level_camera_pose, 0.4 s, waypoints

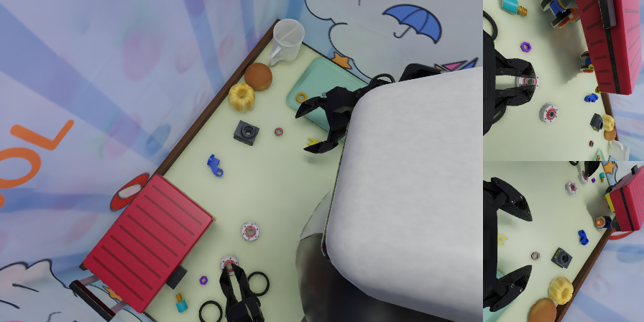R 165 772 241, -64 76 -13, -21 0 98, 92. L -33 831 -138, -30 67 68, 91 0 41, 14. Camera 871, 0 98 21, 100 0 0
R541693310436576487479500598092 L492708216470567568591500541014

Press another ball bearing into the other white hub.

L492709216470567568591500541013
